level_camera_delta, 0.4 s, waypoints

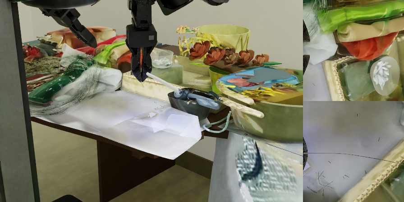R -32 392 1227, -2 98 21, 98 -2 18, 1. L -196 331 1401, 52 77 38, 60 0 -80, 17. Camera 500, 0 35 94, 100 0 0

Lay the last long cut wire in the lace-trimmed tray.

R535477567526548500499 L500500500500500500499
